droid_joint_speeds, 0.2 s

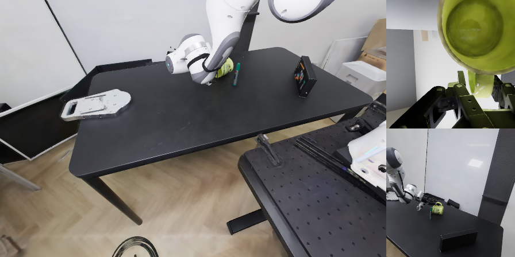R joints 46 70 -22 -73 -58 102 136, 691 118 108, 36 -91 -18, 93 37 0, 34. Camera -55 535 457, 65 -21 -73, -32 -95 -2

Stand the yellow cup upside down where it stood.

[-0.01, -0.03, 0.01, -0.02, 0.01, 0.02, 0.00, 0.62]
